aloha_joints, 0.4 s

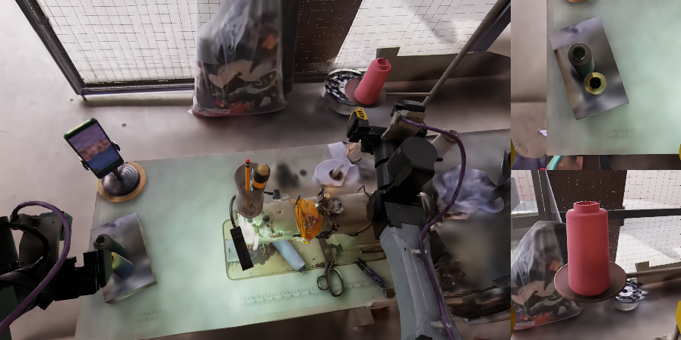R joints -16 90 77 13 0 0, 495 -369 378, 96 -27 -1, -27 -96 0, 93. L joints 12 76 97 -84 7 10, 268 269 306, 47 -2 -88, 0 -100 2, 93. Camera 106 -7 852, 50 -11 -86, -13 -99 5
[0.215, 1.323, 1.699, -1.470, 0.118, 0.181, 1.00, -0.273, 1.577, 1.344, 0.223, -0.002, -0.001, 1.00]

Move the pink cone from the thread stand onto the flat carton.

[0.215, 1.323, 1.699, -1.470, 0.118, 0.181, 1.00, -0.252, 1.839, 1.593, 0.228, -0.004, -0.005, 1.00]
